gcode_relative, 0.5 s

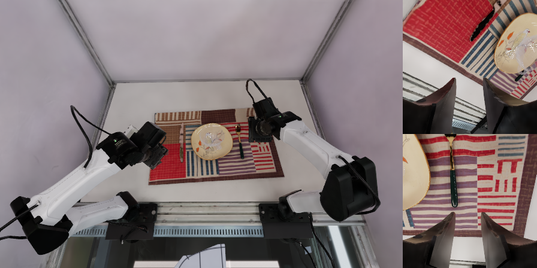R 280 -204 125, 45 7 -89, 4 -100 -6, 32. L 175 173 189, 47 1 -88, 68 -64 36, 32. Camera -124 2 860, 51 3 -86, 0 -100 -3

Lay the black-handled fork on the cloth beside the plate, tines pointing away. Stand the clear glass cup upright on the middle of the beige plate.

M2
